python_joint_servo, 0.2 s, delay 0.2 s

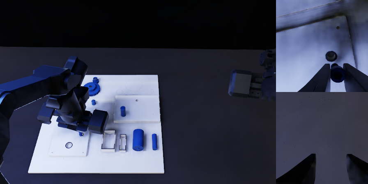R joints -8 67 57 -36 1 1, 332 -301 212, 69 -11 -71, -16 -99 0, 27. L joints -11 94 59 -48 0 0, 297 189 53, 11 -3 -99, -20 -98 1, 9. Camera -117 2 705, 65 2 -76, 2 -100 0
right.servo_j([-0.147, 1.163, 0.999, -0.627, 0.012, 0.009])
right.gripper.move(0.027)
left.servo_j([-0.200, 1.647, 1.034, -0.837, 0.007, 0.000])
left.gripper.move(0.009)

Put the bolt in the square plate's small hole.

right.gripper.move(0.028)
left.servo_j([-0.192, 1.683, 1.041, -0.810, 0.005, 0.009])
left.gripper.move(0.002)
